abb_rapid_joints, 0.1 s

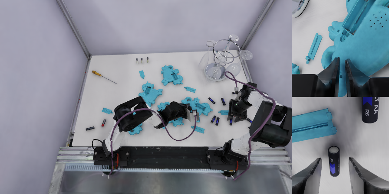R joints -20 89 47 -42 -1 -4, 214 -378 20, 8 -2 -100, -26 -96 0, 36. L joints -60 120 51 52 1 47, 284 -133 46, 46 -84 -30, -71 -14 -69, 8. Camera -152 50 934, 48 8 -87, 4 -100 -6
T_ROB_R: MoveAbsJ [-19.8,88.9,46.7,-41.9,-0.5,-3.8], vmax, fine, tool0;
T_ROB_R: g_MoveTo 36.1;
T_ROB_L: MoveAbsJ [-59.8,120.1,50.5,52.2,1.3,47.2], vmax, fine, tool0;
T_ROB_L: g_MoveTo 8.2;

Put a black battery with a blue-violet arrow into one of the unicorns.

T_ROB_R: MoveAbsJ [-19.4,88.9,46.3,-39.4,-0.5,-3.5], vmax, fine, tool0;
T_ROB_R: g_MoveTo 35.7;
T_ROB_L: MoveAbsJ [-59.4,120.8,49.7,48.4,2.2,46.8], vmax, fine, tool0;
T_ROB_L: g_MoveTo 8.8;
